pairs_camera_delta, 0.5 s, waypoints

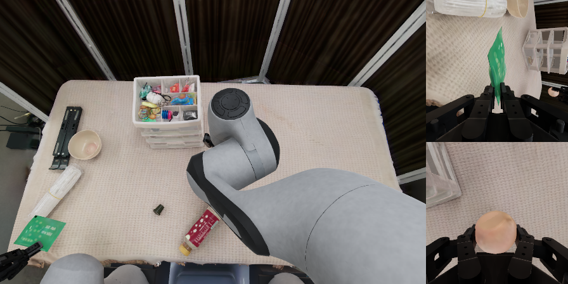R 42 27 716, 4 29 96, 96 24 -11, 49. L -513 308 658, 57 -39 72, 35 -68 -64, 8. Camera 847, -1 -37 -93

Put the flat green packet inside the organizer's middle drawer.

R: position x=-172 y=+2 z=-41 rotation rx=+9.0 ry=-11.4 rz=-24.5 grip=+1 | L: position x=+1 y=-1 z=-1 rotation rx=+0.4 ry=+0.7 rz=-0.1 grip=-8
